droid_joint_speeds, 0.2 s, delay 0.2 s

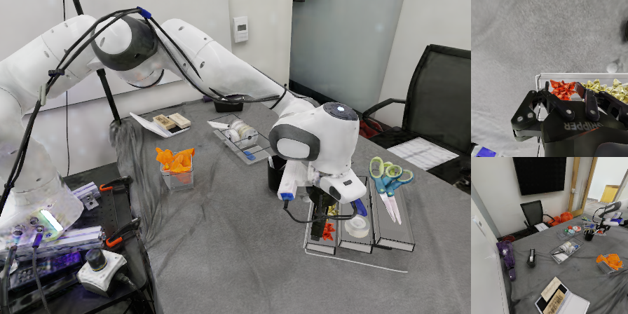R joints -4 66 -39 -74 43 123 -5, 627 -368 28, -3 2 -100, 72 69 -1, 66. Camera 246 -732 618, 33 75 -57, 89 -44 -7

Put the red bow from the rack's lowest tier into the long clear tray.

[0.00, 0.03, -0.03, 0.04, 0.03, -0.04, 0.00, 0.22]
